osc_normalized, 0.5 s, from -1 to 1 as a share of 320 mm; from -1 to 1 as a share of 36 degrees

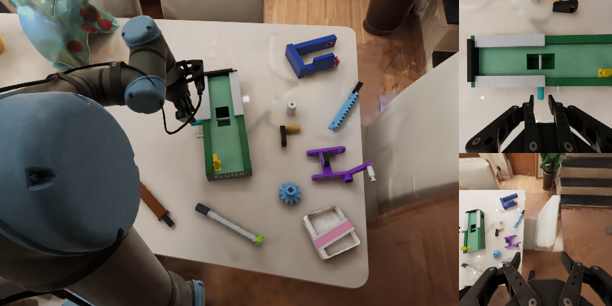R 370 -366 411, 46 -1 -89, 0 -100 1, 88. L 545 260 74, 4 -15 -99, -97 -26 0, 35. Camera 84 12 758, 45 15 -88, 16 -98 -8

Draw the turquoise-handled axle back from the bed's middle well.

[0.000, 0.000, 0.000, 0.000, 0.000, 0.000, -1.00, -0.003, -0.004, -0.044, 0.000, 0.000, 0.000, 0.18]
